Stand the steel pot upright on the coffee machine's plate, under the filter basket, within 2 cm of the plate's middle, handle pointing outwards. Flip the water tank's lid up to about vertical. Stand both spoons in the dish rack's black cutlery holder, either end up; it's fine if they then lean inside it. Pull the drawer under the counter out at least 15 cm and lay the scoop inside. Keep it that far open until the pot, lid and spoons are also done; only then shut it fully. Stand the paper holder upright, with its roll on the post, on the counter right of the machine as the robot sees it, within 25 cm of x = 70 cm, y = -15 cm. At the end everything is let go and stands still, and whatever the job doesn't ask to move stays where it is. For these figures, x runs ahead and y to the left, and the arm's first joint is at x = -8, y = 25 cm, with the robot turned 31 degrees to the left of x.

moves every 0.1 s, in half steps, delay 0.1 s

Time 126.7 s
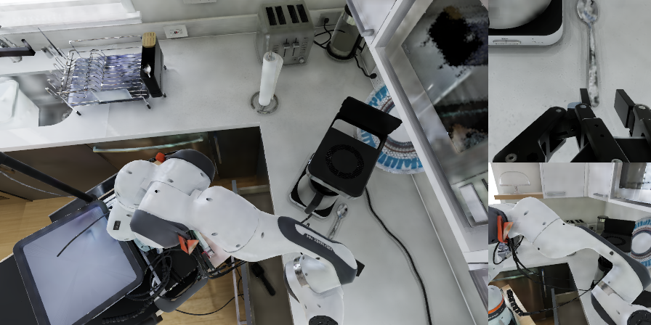C567 R574733259535576554584500445032e460626279

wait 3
R508512508
R518522518500498500500
R530538530
R542554536498496498500
R548568534
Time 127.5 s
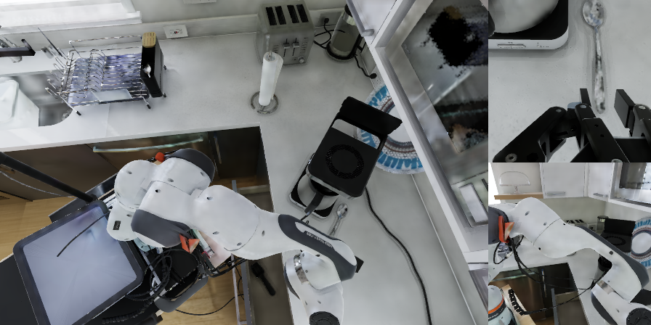C567 R574734263534576555585501447032e461626279

R552576528
R546574512
R540570498
R534560488
R530552484
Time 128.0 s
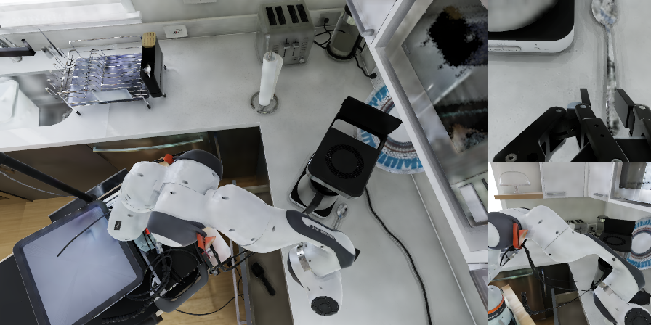C567 R577745269533576556585501448032e466630280

R530542484
R528534486
R528526488
R528520488
R526518488
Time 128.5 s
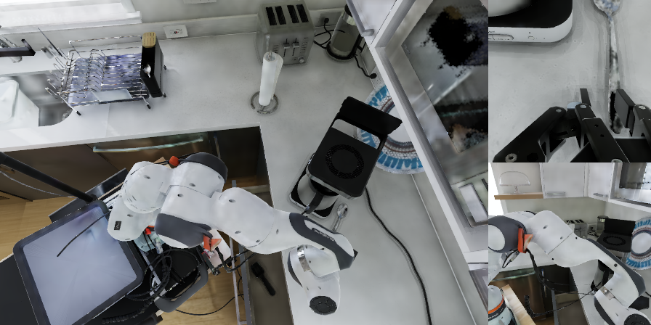C567 R577750269533577555585501448032e468633279

R526518488
R524518488498502498468
R524518488498502498468
R522518490498502498471
R514518492500500500482
